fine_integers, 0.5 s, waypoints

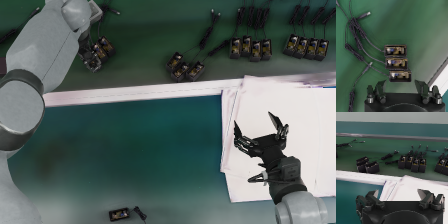R 416 -205 103, 81 15 -57, 18 -98 0, 89. L 619 208 44, 0 0 -100, -81 -58 0, 65. Camera 166 25 1252, 24 -2 -97, -8 -100 0
41632,-20540,10260,-27007,-2465,-14158,8940,61915,20758,4396,27928,-14325,24,6508

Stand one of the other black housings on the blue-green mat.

41632,-20540,10260,-27007,-2465,-14158,8940,62099,20543,3196,27948,-14255,84,1279
